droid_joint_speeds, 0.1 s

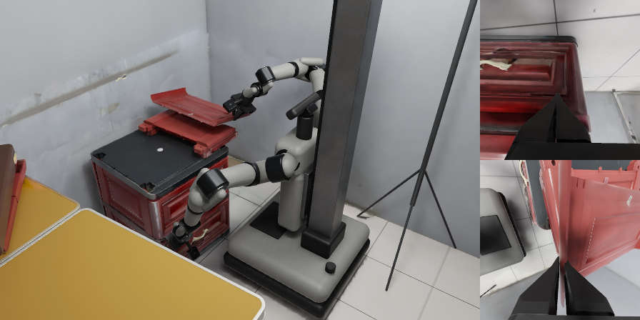R joints -93 52 -49 -139 68 86 -19, 329 -39 620, 44 11 -89, 89 -17 42, 6. L joints 25 123 -13 -129 -83 6 -7, 347 378 209, 54 -7 -84, 9 100 -2, 0. Camera -600 1236 1483, 48 -67 -56, -82 -58 0

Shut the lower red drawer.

[-0.45, -0.96, -0.28, 0.62, 0.19, 0.11, 0.33, 1.00, 0.00, 0.00, 0.00, 0.00, 0.00, 0.00, 0.00, 1.00]
